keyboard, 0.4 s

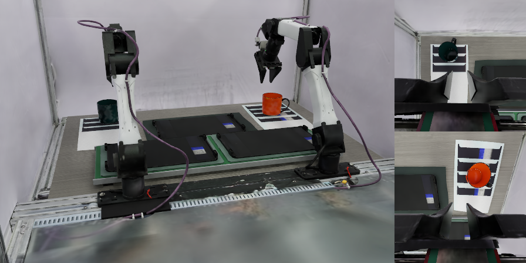R 291 377 1522, -13 86 50, 97 0 24, 37. L -312 366 1436, -17 64 75, 97 -1 24, 38. Camera 565, 0 38 93, 100 0 0

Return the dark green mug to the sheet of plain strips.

L> f1
